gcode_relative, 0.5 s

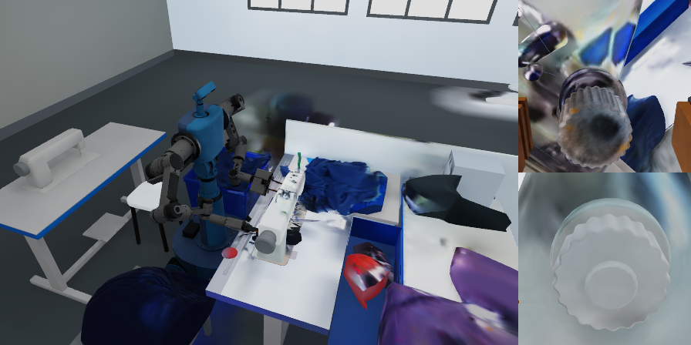R 459 -354 87, 100 0 0, -1 -65 76, 53. L 462 -34 122, 99 -12 0, -9 -72 -69, 40. Camera 870 -1473 1241, -28 78 -56, 94 34 0

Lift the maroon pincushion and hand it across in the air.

T1 G91 G1 X-18.1 Y-7.1 Z-5.3 A-4.3 B6.7 C-8.2 S67.6
T2 G91 G1 X-17.4 Y-2.1 Z5.6 A-7.4 B9.9 C-1.0 S40.0
